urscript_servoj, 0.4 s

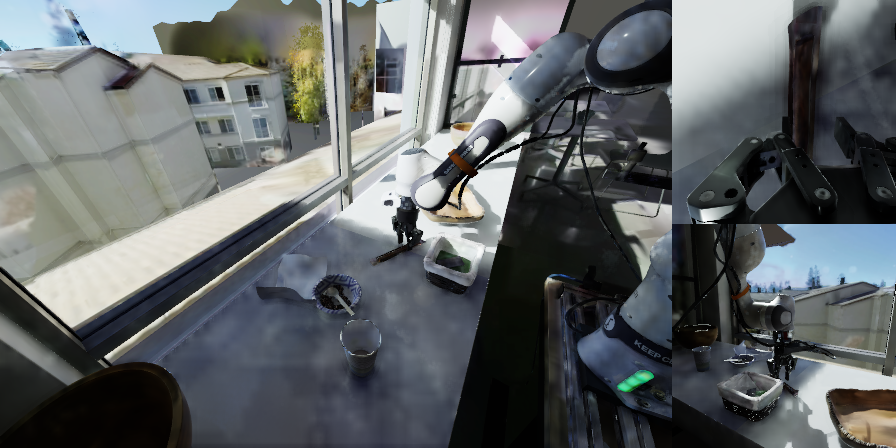R joints 142 -28 -157 -122 -21 146 -62, 545 -139 36, -3 0 -100, -88 48 3, 46. Camera 322 564 615, 50 -66 -56, -82 -57 -6
servoj([2.4783, -0.4866, -2.7393, -2.1266, -0.3665, 2.5457, -1.0782])
rq_move(121)

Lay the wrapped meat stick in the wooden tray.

servoj([2.4394, -0.5512, -2.6793, -2.1047, -0.4712, 2.5838, -0.9841])
